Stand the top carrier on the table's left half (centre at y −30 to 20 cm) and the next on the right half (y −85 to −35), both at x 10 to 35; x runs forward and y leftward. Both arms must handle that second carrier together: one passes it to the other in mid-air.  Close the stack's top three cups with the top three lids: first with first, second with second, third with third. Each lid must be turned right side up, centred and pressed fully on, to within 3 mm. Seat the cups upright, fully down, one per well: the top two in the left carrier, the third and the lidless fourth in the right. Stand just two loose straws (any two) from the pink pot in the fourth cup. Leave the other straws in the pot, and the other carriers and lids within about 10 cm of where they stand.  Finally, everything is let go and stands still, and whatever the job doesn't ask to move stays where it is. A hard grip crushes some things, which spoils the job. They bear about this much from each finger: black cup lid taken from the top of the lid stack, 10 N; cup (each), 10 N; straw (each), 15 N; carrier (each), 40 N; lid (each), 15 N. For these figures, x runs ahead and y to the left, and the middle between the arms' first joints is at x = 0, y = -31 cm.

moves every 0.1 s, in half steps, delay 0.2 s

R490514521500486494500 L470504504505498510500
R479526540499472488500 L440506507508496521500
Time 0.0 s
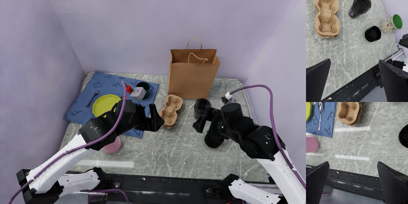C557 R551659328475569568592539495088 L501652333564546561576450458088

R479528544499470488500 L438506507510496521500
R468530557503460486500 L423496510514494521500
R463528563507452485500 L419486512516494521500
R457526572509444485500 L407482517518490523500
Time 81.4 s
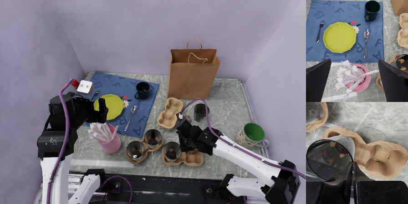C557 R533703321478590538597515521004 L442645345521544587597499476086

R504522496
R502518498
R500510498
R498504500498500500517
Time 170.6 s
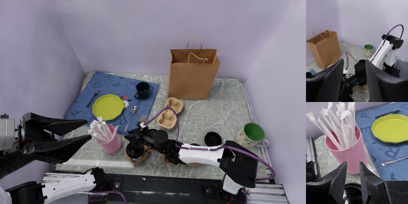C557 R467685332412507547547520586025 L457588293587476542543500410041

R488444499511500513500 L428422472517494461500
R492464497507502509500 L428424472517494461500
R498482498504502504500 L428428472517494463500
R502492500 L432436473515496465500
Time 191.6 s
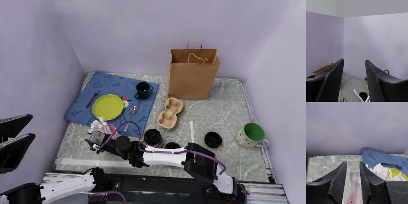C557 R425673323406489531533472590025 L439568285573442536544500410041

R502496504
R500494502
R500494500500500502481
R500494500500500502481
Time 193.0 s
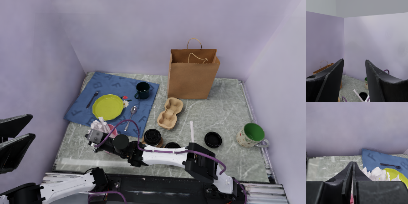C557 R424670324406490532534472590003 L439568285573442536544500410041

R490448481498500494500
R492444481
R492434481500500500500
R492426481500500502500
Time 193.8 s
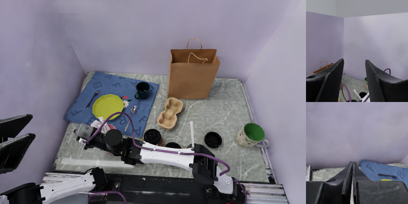C557 R420651321406487531534472590003 L439568285573442536544500410041

R502512496
R502510494
R502506494
R502504496
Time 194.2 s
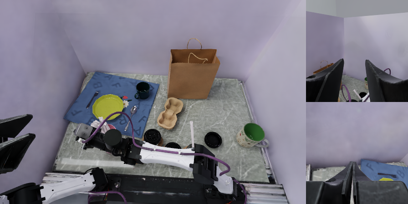C557 R420652321406489532534472590003 L439568285573442536544500410041

hold
hold
hold
hold
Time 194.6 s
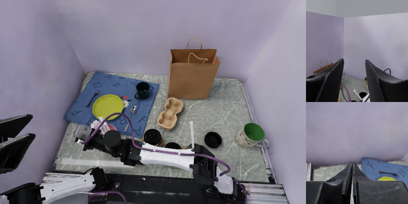C557 R420653320406490532533472590003 L439568285573442536544500410041

hold
R498490498500500496500
R494482494499500490500
R489462491499500490500
R485438485
R481448483498500494500
R475478486497500486500
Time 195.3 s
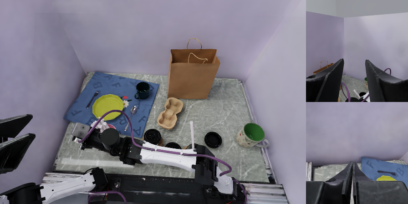C557 R420647319406492532533472590003 L439568285573442536544500410041

R473476490497500492500
R475460490500500502500
R494468476500498504500
R511480461
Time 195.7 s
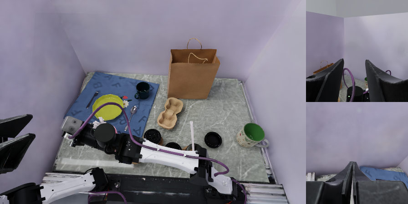C557 R419632316406488532534472590003 L439568285573442536544500410041

R535506465500496494500
R562490475
R590452495503498508500
R601448514503502510500
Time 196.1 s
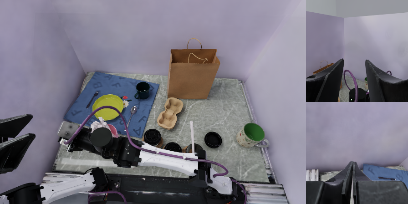C557 R419635311405492530531472591003 L439568285573442536544500410041

R597452529505502512500
R593460537505504512500
R589464539505502512500
R587466535505502512500
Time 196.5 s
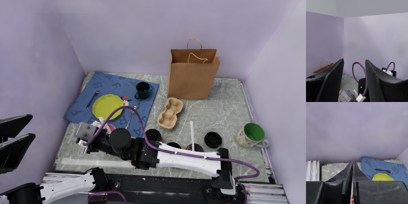C557 R434633311405495532532472590003 L439568285573442536544500410041

R589466531503500512500
R588466525503502514500
R589470515499500514500
R591476507497500514500
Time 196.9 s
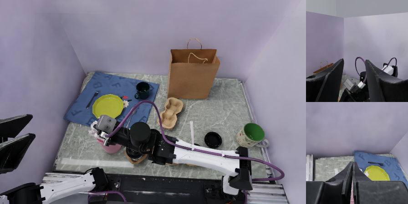C557 R448633317407495535535471589003 L439568285573442536544500410041

R590482501495500512500
R588486501493500513500
R586488499491500513500
R586494501491500513500
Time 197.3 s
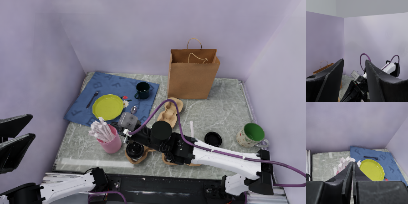C557 R465633318408494538538473588003 L439568285573442536544500410041

R584498501489500511500
R584500499489500509500
R582500500489500509500
R582510498488500505500
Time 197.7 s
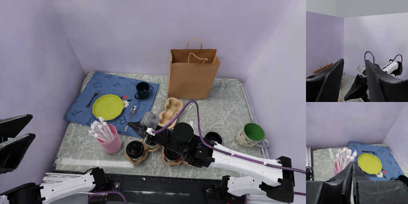C557 R478633319409492540541478588003 L439568285573442536544500410041

R582522498486498503500
R580528498486498499500
R578532498484496499500
R576534496484496497500
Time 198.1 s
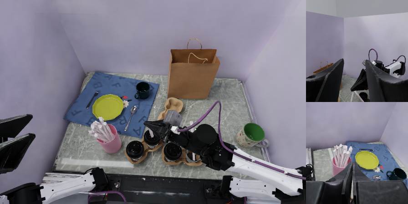C557 R493631318411489543545483588003 L439568285573442536544500410041

R574536492484494497500
R571538490484494497500
R569538489482492497500
R569540489482490497500
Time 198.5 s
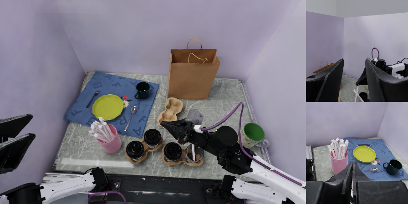C557 R507632318412488546547487587003 L439568285573442536544500410041

R569538489482490497500
R567538489482490497500
R563534491482492497500
R554532494484492497500
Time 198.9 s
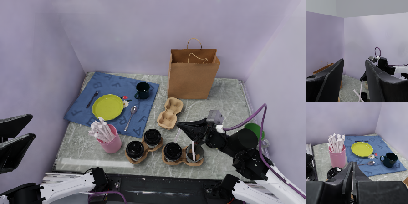C557 R522633318413487548549492587003 L439568285573442536544500410041

R542534497484492497500
R530532498486492497500
R520534500484492497500
R514532501484492497500
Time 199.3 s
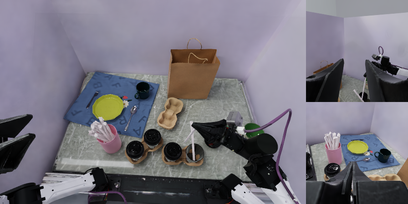C557 R534633318415485551553493585003 L439568285573442536544500410041

R512528501486494497500
R510524501488494497500
R508524503488496497500
R509524507488496499500
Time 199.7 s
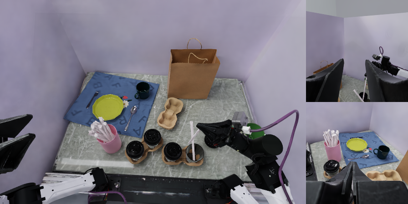C557 R538634318416487552553495585003 L439568285573442536544500410041

R511524507488498499500
R509524509488498499500
R502518506490496499500
R498518504490494499500
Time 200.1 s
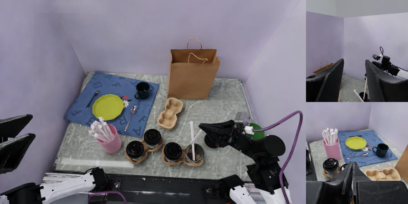C557 R541635318417487554555496584003 L439568285573442536544500410041

R496518506490494499500
R497516508490496499500
R497516508490498501500
R497516508490498501500
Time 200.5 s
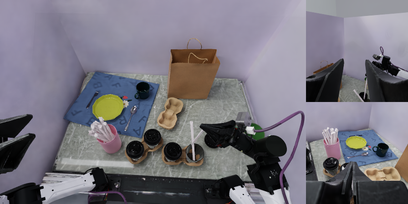C557 R541636318416488553553496584003 L439568285573442536544500410041

R497516510490498499500
R497512508492498499500
R499508508
R500504504
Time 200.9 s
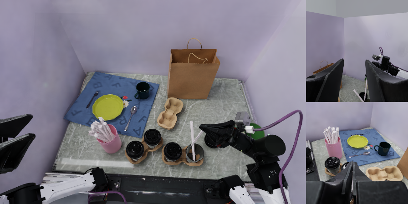C557 R541637318415489552553498585003 L439568285573442536544500410041

hold
R502496498
R500496496
R500496498
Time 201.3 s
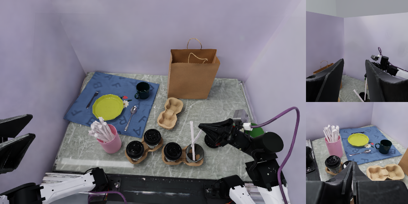C557 R541638319415491552552500585003 L439568285573442536544500410041

R500496498
R500494498
R500494498
R500494498
R500494498
R485490517506506502500
R469488537510512503500
R451490546510510505500
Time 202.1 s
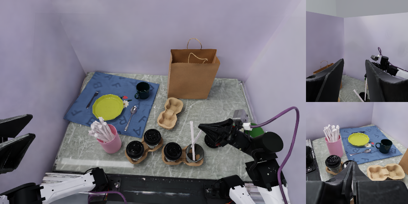C557 R541638319415491552552500585003 L439568285573442536544500410041

R446492558512512505500
R448502558510510503500
R446510550510506501500
R466532533510504501500
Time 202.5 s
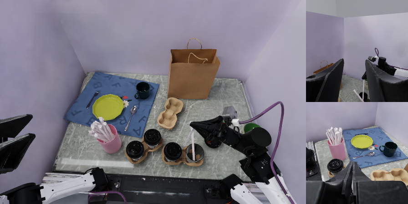C557 R532639322414491550550502587003 L439568285573442536544500410041

R487550519510506501500
R509564507510506501500
R518554497514504505500
R521552490514502505500
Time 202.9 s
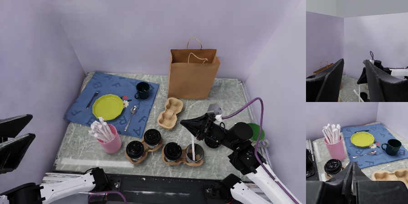C557 R526647327414494550550504587003 L439568285573442536544500410041

R523550490512502505500
R523544488513500507500
R523536484515498509500
R525542486513500509500
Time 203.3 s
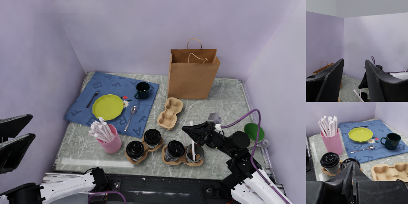C557 R529658326415493552552503586003 L439568285573442536544500410041

R525548488511502509500
R517530493509500507500
R508512495506498506500
R500490498508498505500
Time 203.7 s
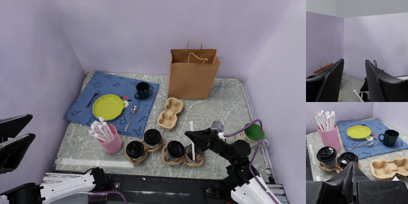C557 R534666324416489553553501585003 L439568285573442536544500410041

R498494498506498504500
R498498500504498504528
R500500500502500502528
R498502500502500502521
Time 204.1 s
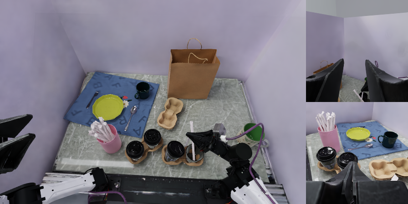C557 R534666323416486552553500585009 L439568285573442536544500410041

R500506502
R500506502
hold
hold
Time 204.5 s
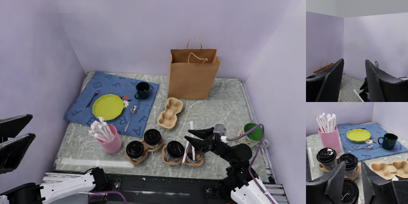C557 R534666323416485552552499585030 L439568285573442536544500410041

hold
hold
R505494492494496498500
R509486483490494495500
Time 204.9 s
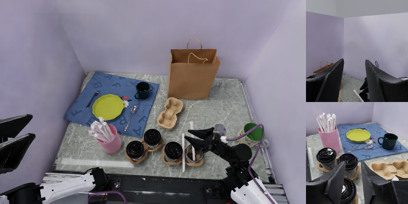C557 R534666323416485552552499585030 L439568285573442536544500410041

R516464477490494497500
R522436472494494498500
R526420468498494500500
R526420468498494500500
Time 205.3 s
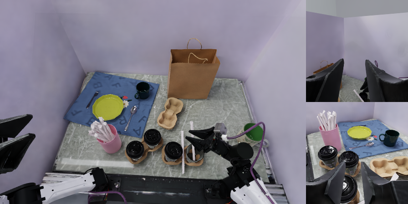C557 R536665322415488552552502585030 L439568285573442536544500410041

R528422472500496500500
R530422478500500500500
R521444482
R509466483
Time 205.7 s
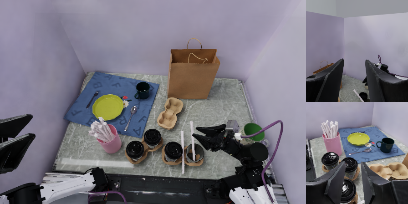C557 R541652320416484552552499585030 L439568285573442536544500410041

R499492486494496498500
R497500490492498499500
R499498492
R500494494
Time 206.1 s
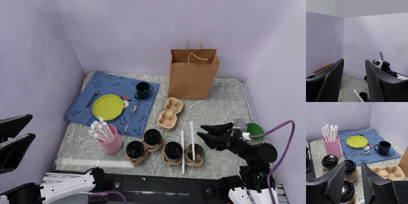C557 R543646319416484552553498585030 L439568285573442536544500410041

R500492494
R500492496
R500496498
hold
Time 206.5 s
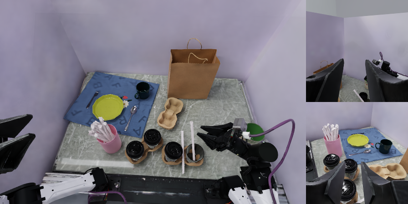C557 R543646318416485552553500585030 L439568285573442536544500410041

hold
hold
hold
R492512503493500487500
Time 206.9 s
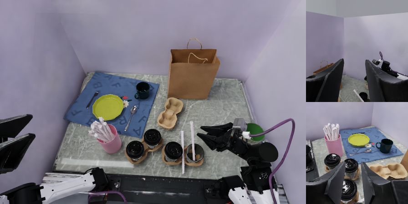C557 R542646318416486552552500585030 L439568285573442536544500410041

R482526505482502473500
R475542510473502462517
R475564520464506455517
R484586527460512449512
R488590525460514445500
